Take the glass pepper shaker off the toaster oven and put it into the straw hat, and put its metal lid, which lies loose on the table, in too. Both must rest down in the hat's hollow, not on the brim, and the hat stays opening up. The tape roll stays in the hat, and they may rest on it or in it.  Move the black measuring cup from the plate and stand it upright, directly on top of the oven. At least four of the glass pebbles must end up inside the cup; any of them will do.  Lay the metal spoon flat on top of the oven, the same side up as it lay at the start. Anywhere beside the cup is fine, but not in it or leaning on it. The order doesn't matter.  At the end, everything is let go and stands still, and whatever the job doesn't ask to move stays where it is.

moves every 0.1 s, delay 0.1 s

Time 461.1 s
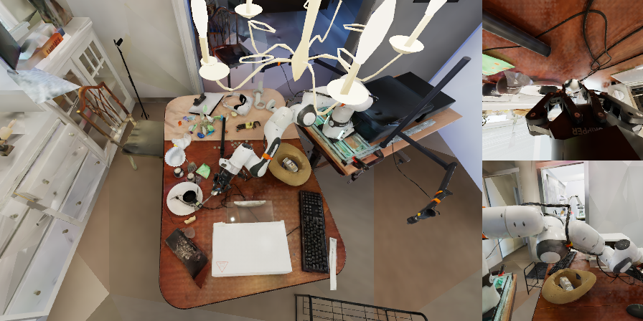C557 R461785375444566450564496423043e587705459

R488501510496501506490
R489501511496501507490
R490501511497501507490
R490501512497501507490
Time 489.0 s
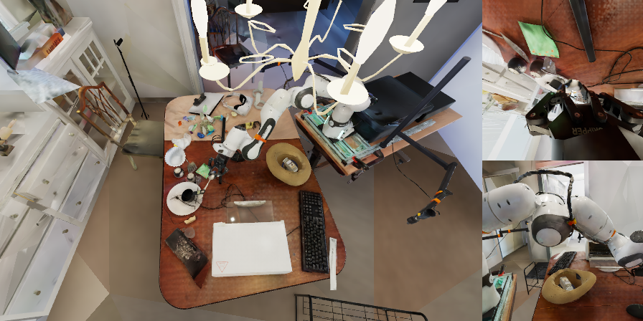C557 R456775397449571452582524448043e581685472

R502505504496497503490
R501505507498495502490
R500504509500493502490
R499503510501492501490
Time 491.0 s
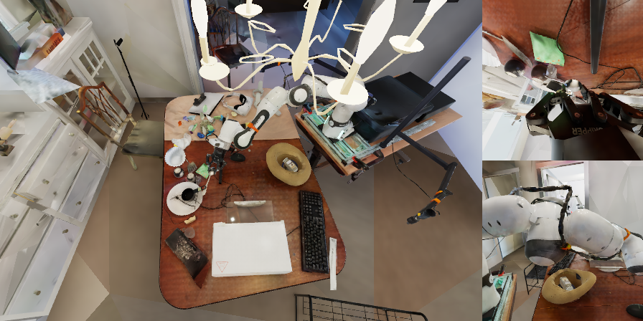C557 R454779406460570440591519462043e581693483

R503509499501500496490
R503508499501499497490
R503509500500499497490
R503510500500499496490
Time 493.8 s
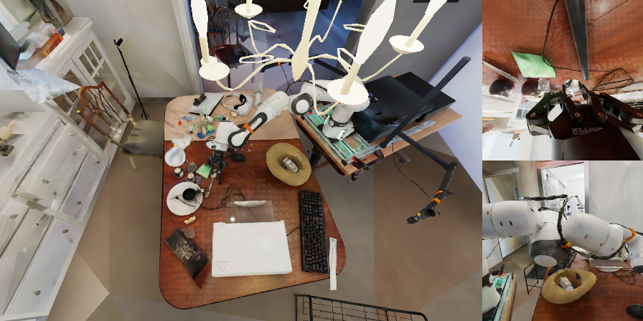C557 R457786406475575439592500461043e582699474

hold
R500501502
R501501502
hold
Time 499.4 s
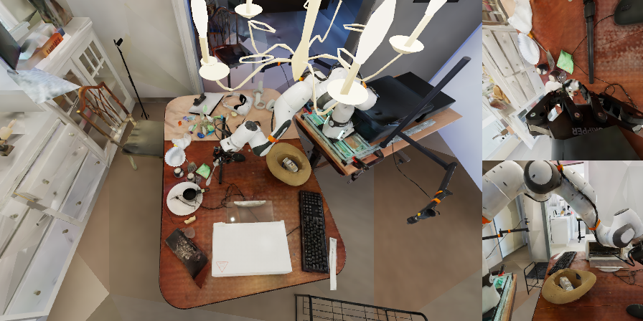C557 R464759413442581491581556480043e595655451

R506497499511495508490
R505499499510495508490
R504501498510495508490
R503503499510495508490
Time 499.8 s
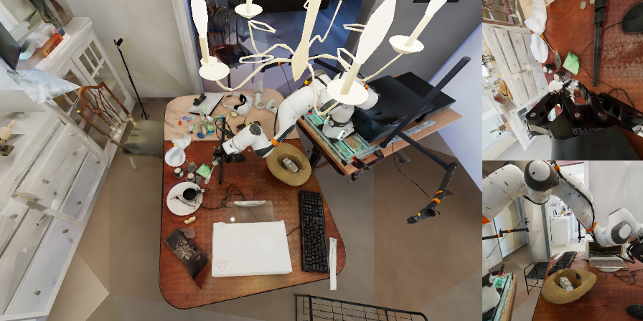C557 R463756412436577498576564489043e599655444

R502504499510495508490
R502506499510495507490
R502508499510494507490
R502509500509493506490
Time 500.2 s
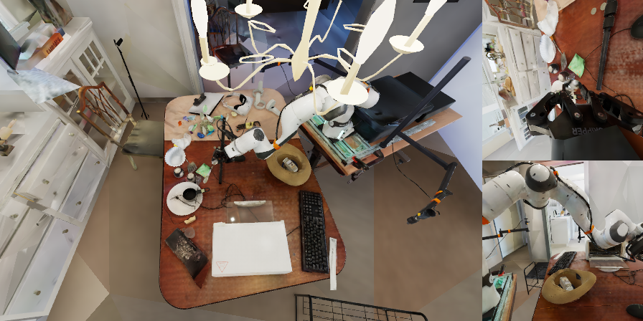C557 R462754411430571504571570498043e602658437

R501510501509493506490
R501511502509493506490
R501511502509493506490
R502512501508493506490
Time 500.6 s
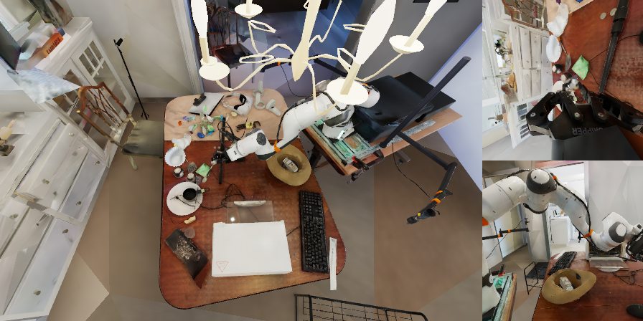C557 R461753411425566506566574508043e605662432

R502512501508493505490
R502513501508494505490
R502512502508494505490
R502512502508494505490
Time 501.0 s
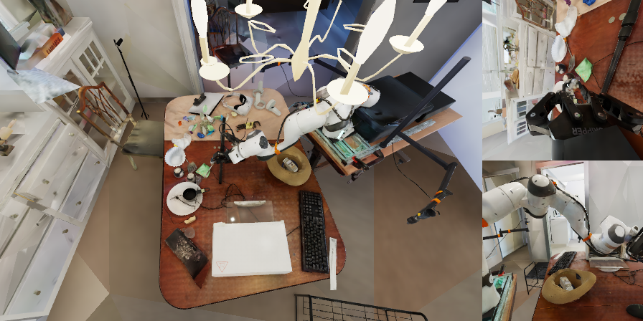C557 R460753411421561508561577517043e607666428

R502513502508493505490
R501514503508494505490
R501514504508494504490
R502514504505495503490
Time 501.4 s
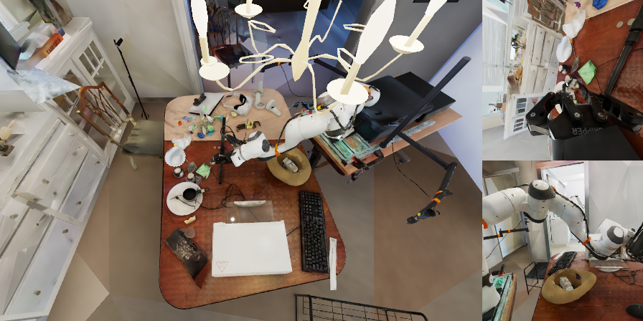C557 R460753410417555509556579526043e609671424

R502513504503497501490
R502512505
R502511506
R502510506
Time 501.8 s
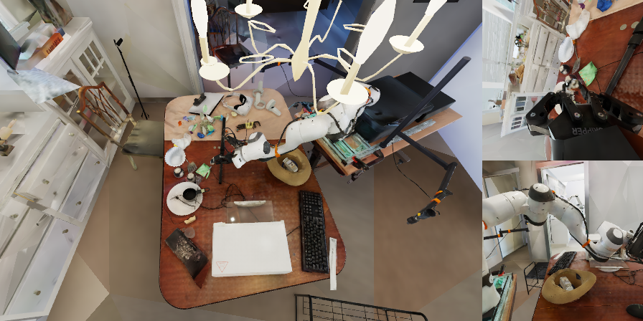C557 R460754410416553509553579531043e610674423

R502510505
R502508505
R501505504
R502503502
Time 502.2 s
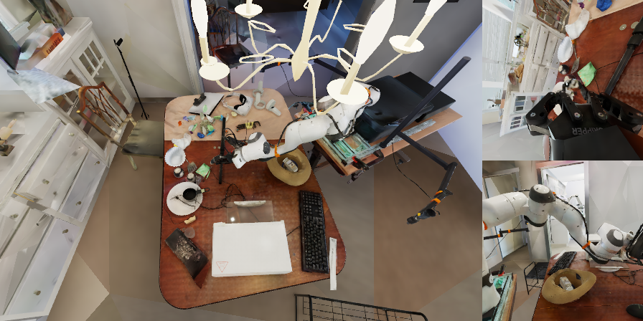C557 R460756411416553508553579531042e610675423

hold
R502500499499500499467
R502500499499500499474
R500500500500500500481
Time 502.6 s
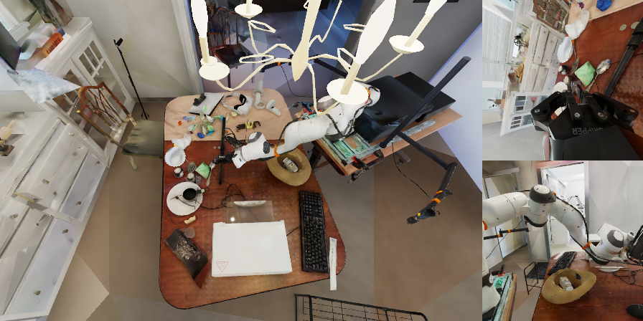C557 R460756411416553508553579531016e610676423

R500500500500500500487
R500500500500500500495
hold
hold
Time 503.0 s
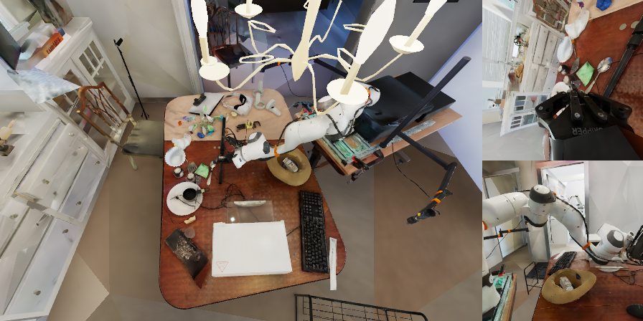C557 R460757411416553508553579531000e609675423

R501500502497501498500
R502499504494502496500
R504499507489504491514
R505496510485505488509
R506493512482506485512
R507491514482506483500
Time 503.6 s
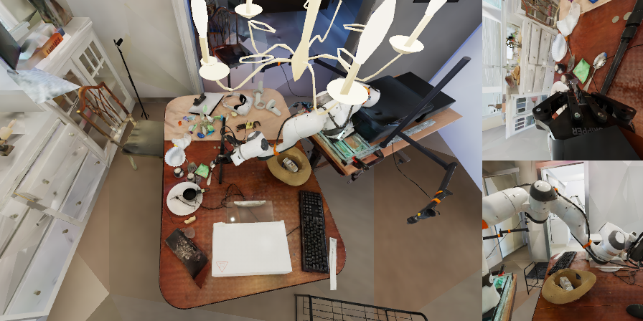C557 R460759412420560504559578519011e605670429

R508493515482506482511
R509497515483506482506
R508507517483506483500
R506518519484506483500
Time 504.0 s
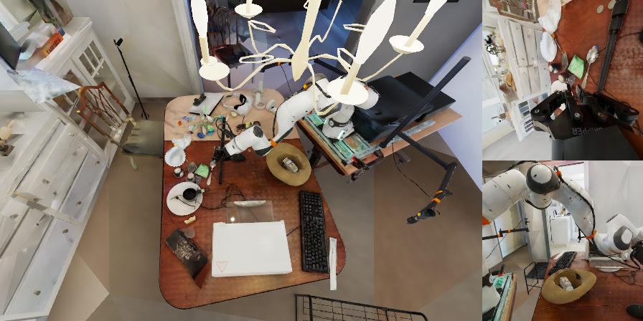C557 R460757416430571495571570498021e597658445

R503529520483505482500
R499536520483506482500
R493538520482506482500
R489539519482507482500
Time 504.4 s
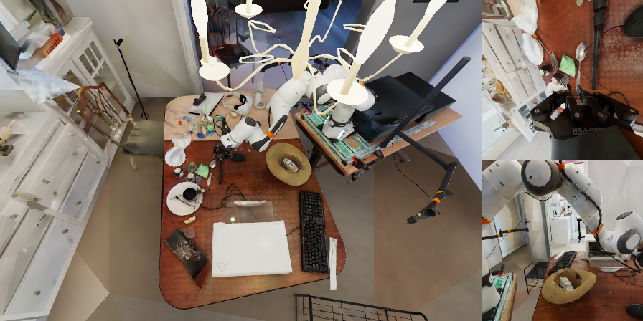C557 R461762420442580485581556481021e590656462

R487543517481507482500
R486547515480507482500
R486549512481507484500
R486549509482506485500
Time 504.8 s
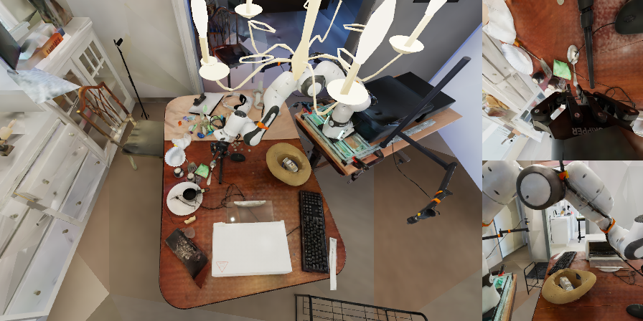C557 R459768425454584472587536466021e584663476

R488548505488504489500
R490545501493502493500
R493542498496500496500
R496537495498500497500
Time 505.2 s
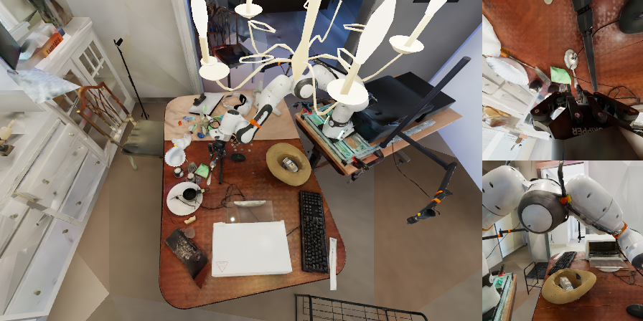C557 R455777428459584465587525458021e581674482

R498533496499499497500
R499530497500499497500
R499528498500499497500
R500528499500499497500
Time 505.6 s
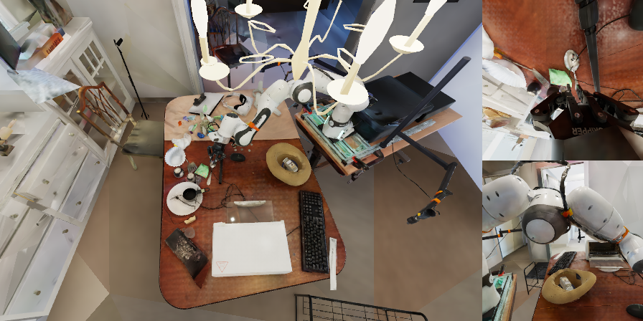C557 R453781427459584463587524457021e581681481

R501529500500499497500
R502528500501499497500
R503525500501499496500
R504522500501498496500
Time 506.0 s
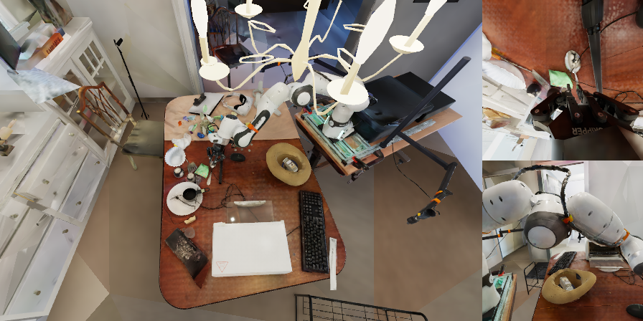C557 R452784426459583463587524457021e580684480

R505520501501498497500
R506519501501499497500
R507520501501499497500
R505518502
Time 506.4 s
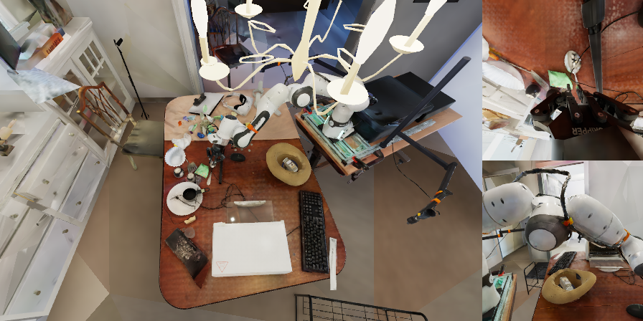C557 R452785426460584463588523458021e580686479

R503512502
R501506502
hold
R499498501
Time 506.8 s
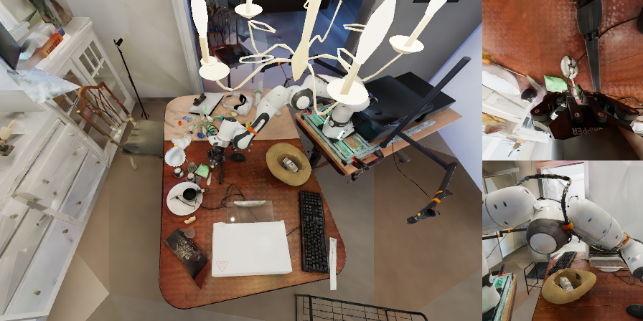C557 R453790426462585463588522458021e581689478

R500497501
hold
hold
hold
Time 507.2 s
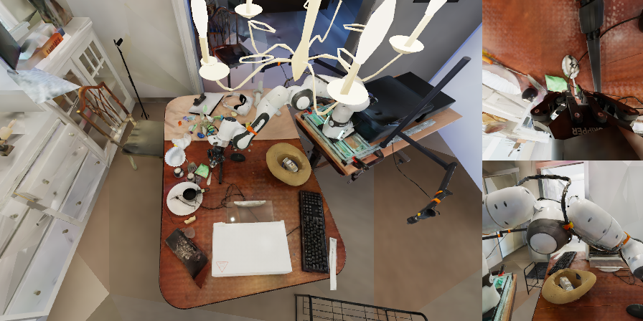C557 R453789426462585463588522458021e581689478

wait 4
R501506498
R500511497
R499516495
R497518494
R494516495
R492514496
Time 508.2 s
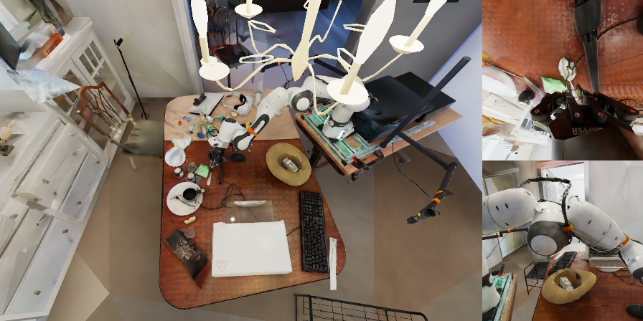C557 R454792425463586464589521459021e581691477

R491513497
R491511498
R491511498
R491511498
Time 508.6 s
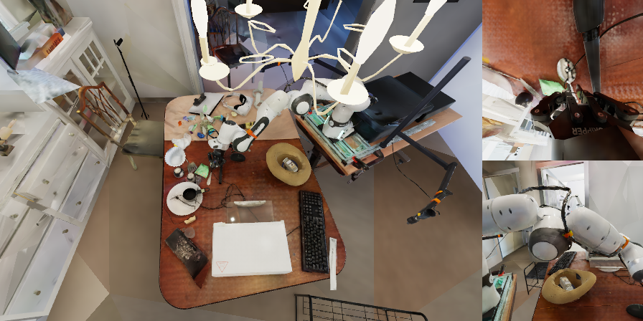C557 R454795424463586464589521459021e581695475

R492509499
R493507500
R494505501
R494504502
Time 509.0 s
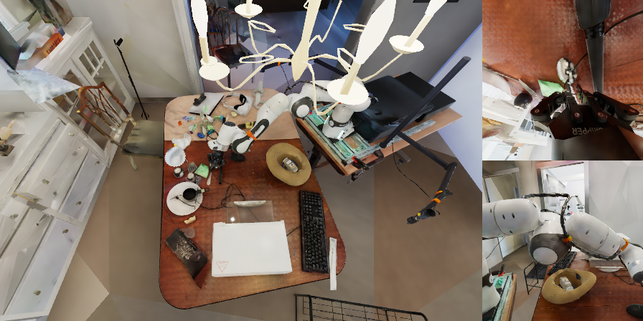C557 R453797423463585463589521459021e582699474

R495504502
R496504502
R496504502
R498504501
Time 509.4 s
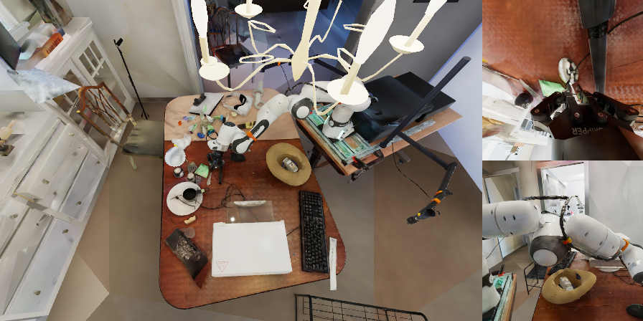C557 R452797424462585464588521459021e583701473

R499503501
R500503501
R501502501
R501502501
